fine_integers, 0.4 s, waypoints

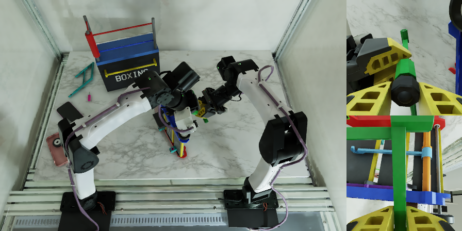R 268 -104 206, -20 69 -70, -93 -36 -9, 10. L 252 -73 259, 26 -44 -86, -11 87 -48, 24. Camera -170 -5 946, 50 -1 -87, -1 -100 1
26776,-10359,20626,-20896,13763,8012,983,25171,-7274,25925,-2565,28207,-7064,2403

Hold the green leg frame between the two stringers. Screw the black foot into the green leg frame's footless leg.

26720,-10248,20722,-20812,13720,8117,0,25177,-7304,25865,-2563,28217,-7050,2337
